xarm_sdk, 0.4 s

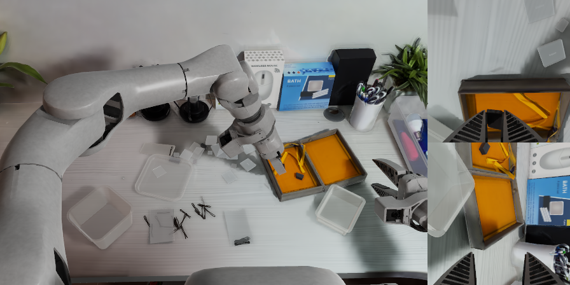R 494 -382 91, 86 12 -50, 50 7 86, 60. L 528 -136 82, 9 -40 -91, 98 22 0, 18. Camera -94 39 891, 66 0 -75, -1 -100 -1
right.set_servo_cartesian([493.8, -381.7, 90.8, 120.2, -0.1, 98.0])
right.set_gripper_position(423)
left.set_servo_cartesian([528.4, -136.0, 82.4, -179.9, 24.0, 102.5])
left.set_gripper_position(127)

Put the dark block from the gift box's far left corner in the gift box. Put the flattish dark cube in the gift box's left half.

right.set_servo_cartesian([497.9, -381.4, 88.5, 119.9, -0.2, 98.0])
right.set_gripper_position(437)
left.set_servo_cartesian([530.7, -144.4, 66.2, -179.8, 24.1, 102.5])
left.set_gripper_position(84)
